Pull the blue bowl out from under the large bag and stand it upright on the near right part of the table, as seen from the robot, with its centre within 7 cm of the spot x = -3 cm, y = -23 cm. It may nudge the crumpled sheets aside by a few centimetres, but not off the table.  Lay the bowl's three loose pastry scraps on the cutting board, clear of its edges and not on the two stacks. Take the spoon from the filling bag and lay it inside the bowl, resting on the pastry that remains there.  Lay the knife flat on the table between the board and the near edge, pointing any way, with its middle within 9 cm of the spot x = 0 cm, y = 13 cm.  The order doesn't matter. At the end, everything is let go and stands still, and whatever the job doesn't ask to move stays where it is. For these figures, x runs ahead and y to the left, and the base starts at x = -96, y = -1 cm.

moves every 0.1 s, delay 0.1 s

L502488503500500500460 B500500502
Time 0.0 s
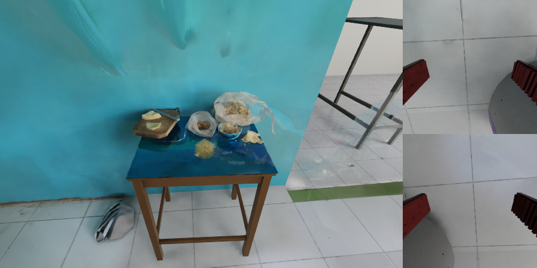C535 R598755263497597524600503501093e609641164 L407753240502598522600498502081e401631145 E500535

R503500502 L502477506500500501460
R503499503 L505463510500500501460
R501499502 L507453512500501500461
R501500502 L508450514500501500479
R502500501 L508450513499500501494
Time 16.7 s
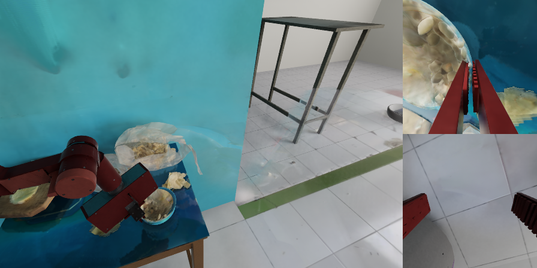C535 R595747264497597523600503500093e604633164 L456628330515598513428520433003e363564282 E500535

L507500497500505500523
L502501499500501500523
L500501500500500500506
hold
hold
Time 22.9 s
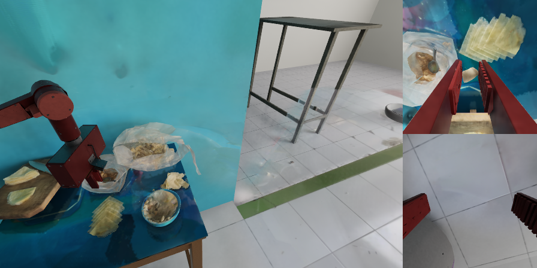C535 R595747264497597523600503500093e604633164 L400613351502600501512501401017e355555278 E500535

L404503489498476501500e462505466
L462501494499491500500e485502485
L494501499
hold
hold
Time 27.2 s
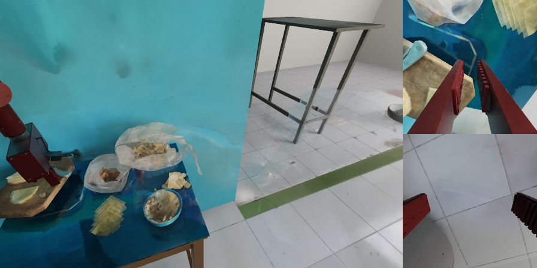C535 R595747264497597523600503500093e604633164 L395610350509600504561497421014e345556271 E500535

L547509504501488497500e513502511
L551509502501486496500e514503511
L554509500501486494500e514503511
L556510497500486494500e514503511
L557509495499485494500e516503511
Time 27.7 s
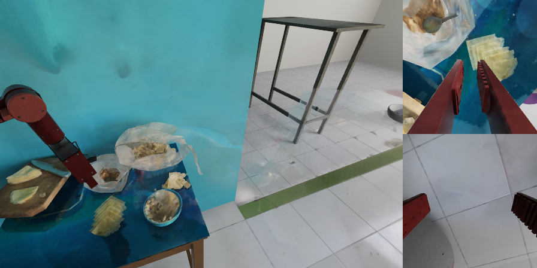C535 R595747264497597523600503500093e604633164 L420614350516598508579492439014e352557276 E500535

L557509492499486493500e516503510
L556508489498487493500e515503509
L553508487497487493500e515503509
L549507486497488493500e514503508
L545506485496489494500e513503507
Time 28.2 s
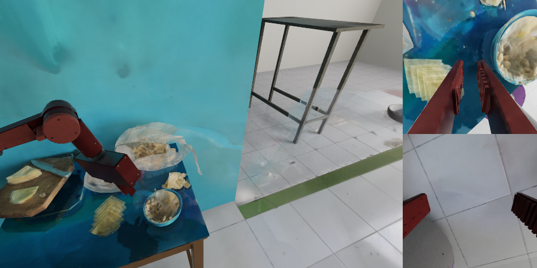C535 R595747264497597523600503500093e604633164 L450618344526596509591479464014e359559281 E500535

L540505485496490495500e513502507
L534504485497492495500e510502505
L527503487497493496500e508502504
L519503491497495497500e506501503
L511502495498498498500e504501502
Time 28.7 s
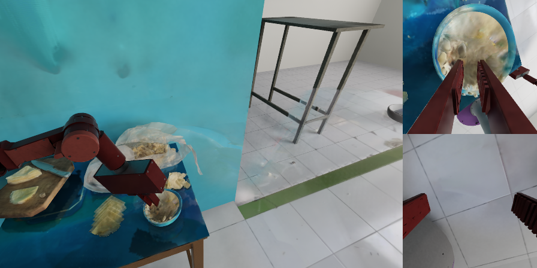C535 R595747264497597523600503500093e604633164 L466620337533594508593469480014e364560284 E500535

L504500498e502501501
L501500500
hold
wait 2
L502503499
L503506499
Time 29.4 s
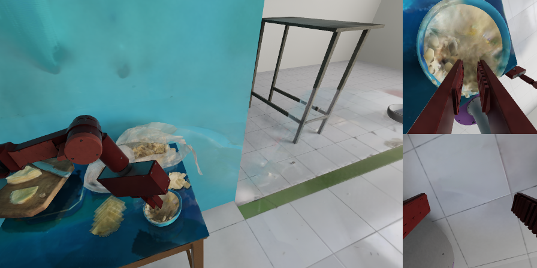C535 R595747264497597523600503500093e604633164 L467621336534594507593468480014e365560284 E500535

L503506499
L503505499
L502505499
L502505499
L502504499
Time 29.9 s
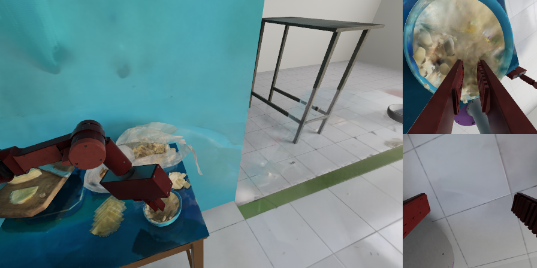C535 R595747264497597523600503500093e604633164 L469624336534594507593468480014e366561284 E500535

L502504499
L502503500
L502503500
L502503500
L501503499
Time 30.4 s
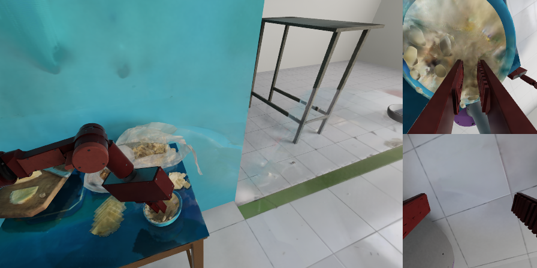C535 R595747264497597523600503500093e604633164 L470625335534594507593468480014e366562284 E500535

L501502499
L501502500
L501502500
L501503500
L501503500
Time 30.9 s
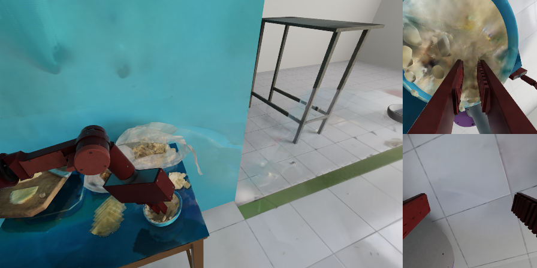C535 R595747264497597523600503500093e604633164 L470626335534594507593468480014e367562284 E500535

L501502499
L502502499
L502502500
L501502500
hold
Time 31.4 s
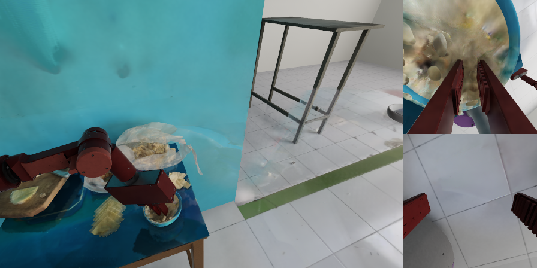C535 R595747264497597523600503500093e604633164 L471627335534594507593468480014e367563284 E500535

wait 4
L501501499
L502502499
L502502499
L502501499500501500500
L502501499
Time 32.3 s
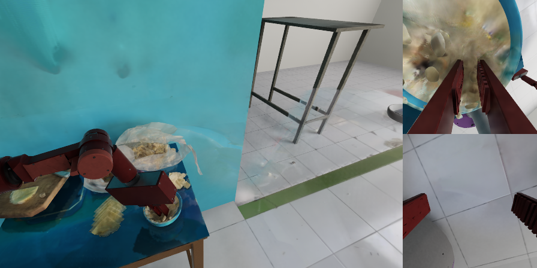C535 R595747264497597523600503500093e604633164 L471628335534594507593468480014e367563284 E500535

L502502499
L501502499
L501502499
L501503500
L500503499
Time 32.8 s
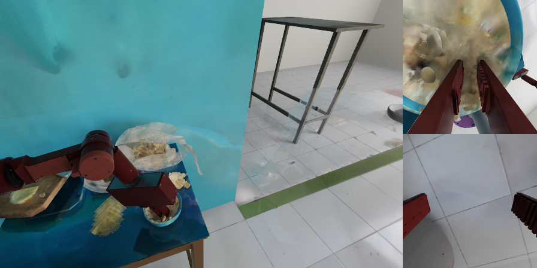C535 R595747264497597523600503500093e604633164 L472629334534594506593468480014e368564285 E500535

L500503499
hold
hold
L500500500
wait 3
L500501499500500500495
L501502499500500500495
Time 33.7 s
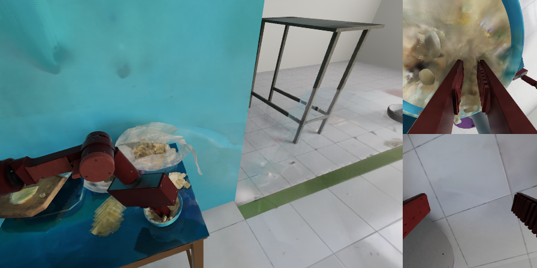C535 R595747264497597523600503500093e604633164 L472629334534594507592467480013e368564284 E500535

L500501500500500500494
L500501500500500500495
L500499499500500500495
L500496499500500500495
L499493503
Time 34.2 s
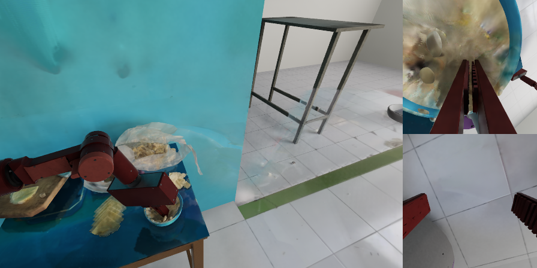C535 R595747264497597523600503500093e604633164 L472629335535594507592467480000e367563285 E500535

L499490507
L498485506
L498480504
L489466501498493503500
L479454499496485505500
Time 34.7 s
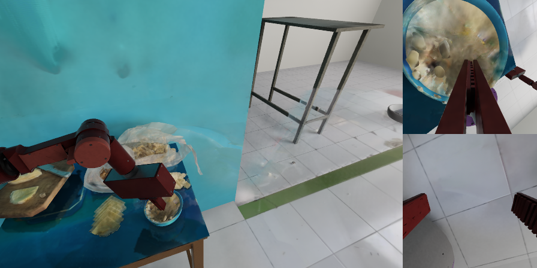C535 R595747264497597523600503500093e604633164 L469619336532595507594470485000e367559285 E500535

L487470500498491503500
L498493500
hold
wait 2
L501504501501501500514
L502508501501503499514
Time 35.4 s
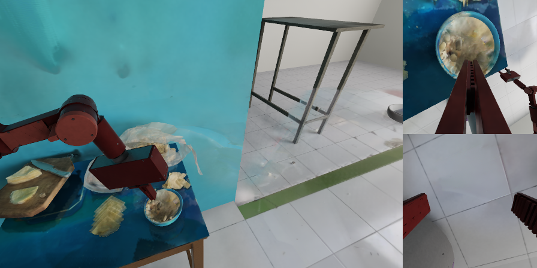C535 R595747264497597523600503500093e604633164 L466611337529595508596472493008e367554286 E500535

L503509501500503499505
L503508501500503499500
L502508501
L502507501501502500500
L502505500
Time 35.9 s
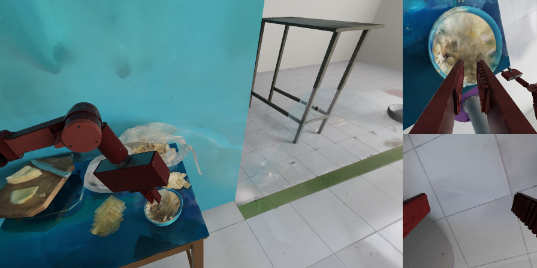C535 R595747264497597523600503500093e604633164 L467615337531595507595470487013e367556285 E500535

L502505500500502499500
L501505501
L501505500500501500500
L502504500501502500500
L501504500
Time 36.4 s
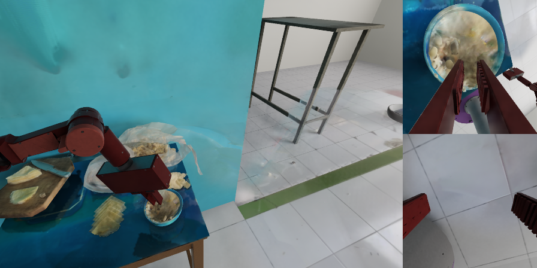C535 R595747264497597523600503500093e604633164 L468617337532595507594470484013e367558285 E500535

L501504500
L501503501500501499500
L501503501
L502503499
L501503500500501500500
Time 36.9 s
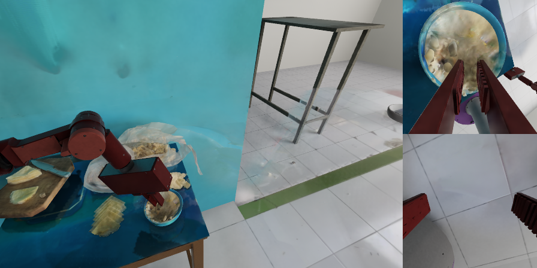C535 R595747264497597523600503500093e604633164 L468619337533594507593469482013e367559285 E500535

L501503500
L501502500
L501502500500501500500
L501503500
L501503500500501499500
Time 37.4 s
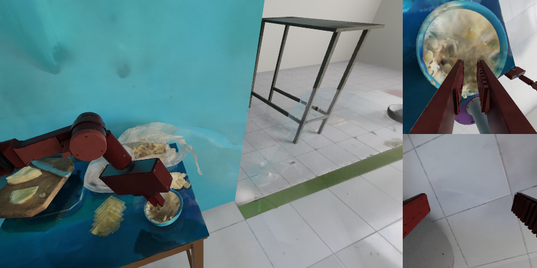C535 R595747264497597523600503500093e604633164 L469620337533594507593469481013e367559285 E500535

L501503500
L501503500500501500500
L501502500
hold
hold
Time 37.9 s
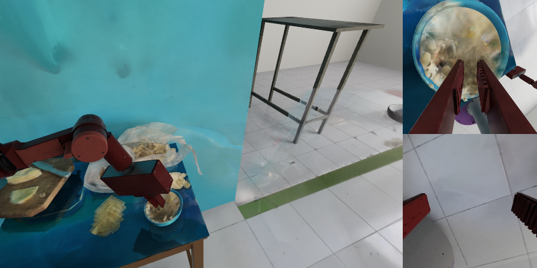C535 R595747264497597523600503500093e604633164 L469621337534594506593468480013e367560285 E500535

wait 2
L502503499
L503505498
L503506497
L502505498
L502504498
L503504498
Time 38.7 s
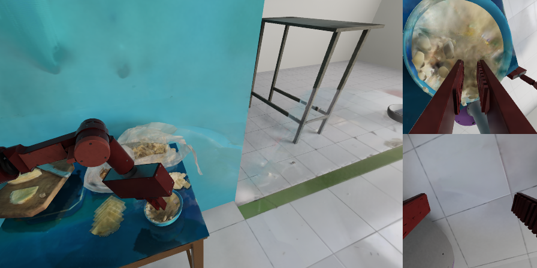C535 R595747264497597523600503500093e604633164 L470624337533594506593468480013e367561285 E500535

L503504498
L502504498
L502503499
L502503499
L501503499
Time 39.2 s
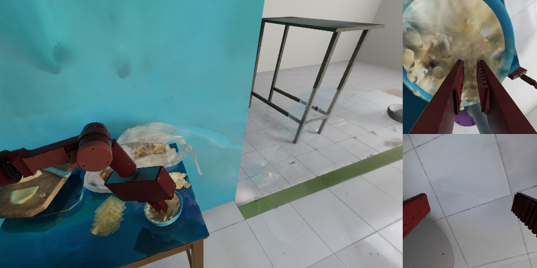C535 R595747264497597523600503500093e604633164 L471625336533594506593468480013e368562285 E500535

L501502499
L501502499
L501502499
L502502499
L502502499
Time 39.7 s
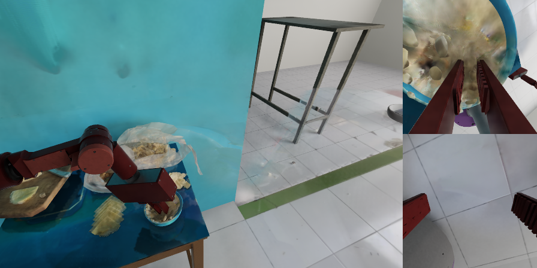C535 R595747264497597523600503500093e604633164 L471626335533594506593468480013e368562285 E500535

L501503499
L501502499
L501502499
L501502499
L502502499
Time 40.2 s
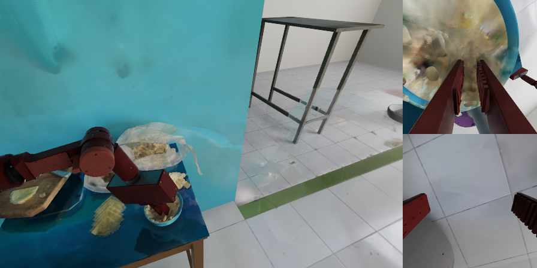C535 R595747264497597523600503500093e604633164 L472627335533594506593468480013e368563285 E500535

L501501499
hold
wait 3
L501501500
L502502500
L502502499
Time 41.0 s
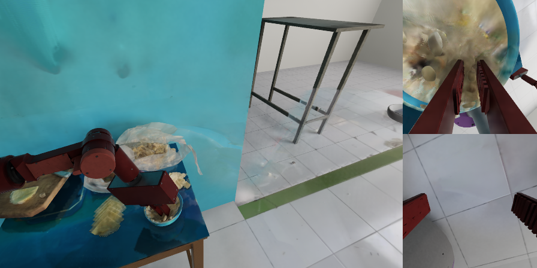C535 R595747264497597523600503500093e604633164 L472628335533594506593468479013e368563285 E500535

L501502499
L501503500
L501503499
L500503499
L500503500
